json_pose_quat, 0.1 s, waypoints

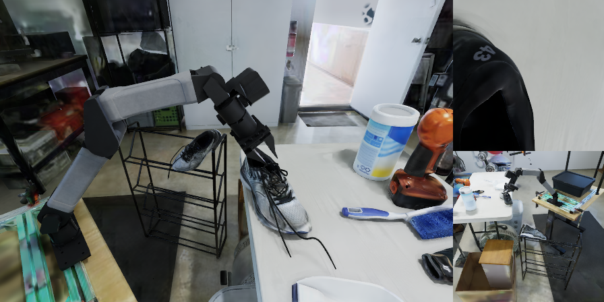R 473 -325 120, 54 -21 -82, 72 -39 57, 30. Camera 70 -602 448, 57 63 -53, 73 -68 -2
{"arm": {"position": [0.473, -0.325, 0.120], "rotation": [0.240, 0.812, 0.499, 0.185], "gripper": 0.030}}

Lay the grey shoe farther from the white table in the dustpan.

{"arm": {"position": [0.452, -0.272, 0.144], "rotation": [0.231, 0.833, 0.456, 0.210]}}
